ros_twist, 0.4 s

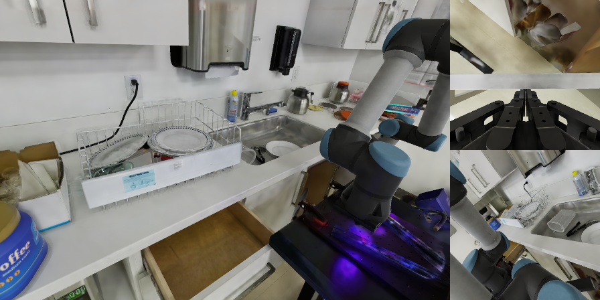R 151 -460 -53, 18 14 -97, 63 -78 1, 1. Camera -134 773 538, 67 -56 -49, -61 -79 8

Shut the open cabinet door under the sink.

twist: {linear: {x: 0.026, y: 0.023, z: -0.009}, angular: {x: 0.09, y: -0.15, z: -0.14}}
gripper: {position: 0.000}
